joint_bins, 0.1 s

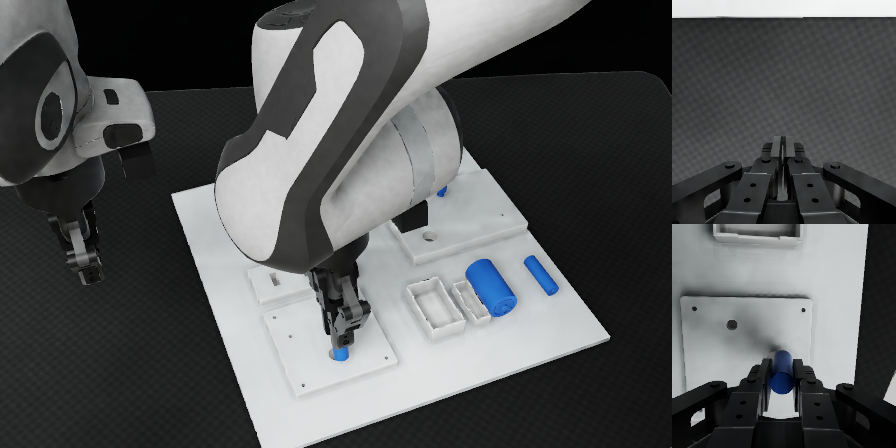R joints 20 11 11 -145 -5 148 61, 361 -32 63, -12 -8 -99, -94 -32 14, 15. L joints 9 -1 -15 -154 -1 153 21, 409 208 110, 0 0 -100, -95 -31 0, 1. Camera -119 -2 700, 70 -4 -72, -5 -100 0

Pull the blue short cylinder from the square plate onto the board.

128 129 128 129 128 128 128 0 128 128 128 128 128 128 128 0
